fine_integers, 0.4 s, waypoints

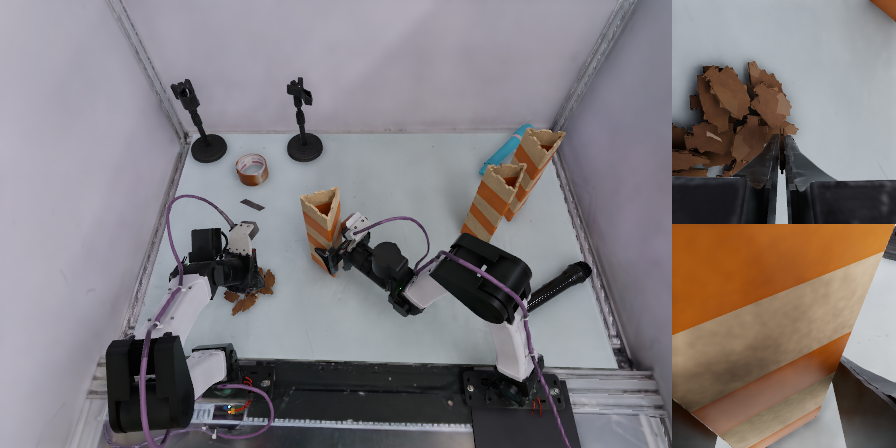R 316 91 98, 65 76 -3, 76 -65 0, 73. L 224 257 51, 49 -40 -77, -26 -91 31, 2. Camera -184 21 963, 53 6 -85, 4 -100 -4
31586,9099,9779,-17434,-7957,-16870,7298,22426,25662,5066,26338,-2351,7808,195

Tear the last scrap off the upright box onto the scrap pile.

31585,9099,9780,-17433,-7958,-16871,6689,22155,25522,4641,26257,-2367,7614,0
